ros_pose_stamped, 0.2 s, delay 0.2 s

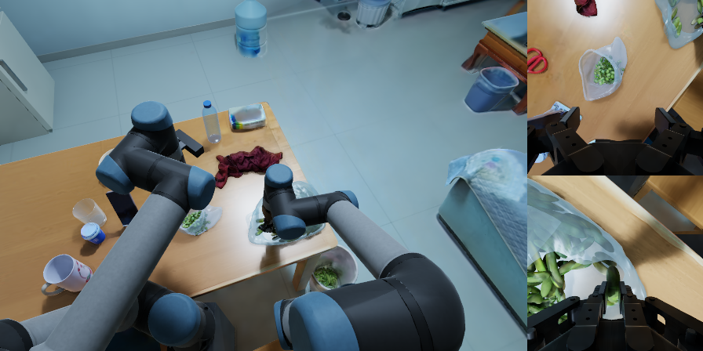R 290 -37 82, -8 6 -100, -78 62 10, 14. L 328 226 299, -2 2 -100, -68 -73 0, 85. Camera -116 11 1027, 55 -3 -84, -6 -100 0
right_pose: {position: {x: 0.2900, y: -0.0370, z: 0.0816}, orientation: {x: 0.434, y: -0.900, z: -0.044, w: 0.021}}
right_gripper: {position: 0.0138}
left_pose: {position: {x: 0.3280, y: 0.2255, z: 0.2986}, orientation: {x: -0.930, y: 0.367, z: 0.013, w: 0.006}}
left_gripper: {position: 0.0849}

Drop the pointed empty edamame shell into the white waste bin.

right_pose: {position: {x: 0.2909, y: -0.0454, z: 0.1009}, orientation: {x: 0.434, y: -0.900, z: -0.031, w: 0.016}}
left_pose: {position: {x: 0.3280, y: 0.2255, z: 0.2985}, orientation: {x: -0.930, y: 0.367, z: 0.013, w: 0.006}}
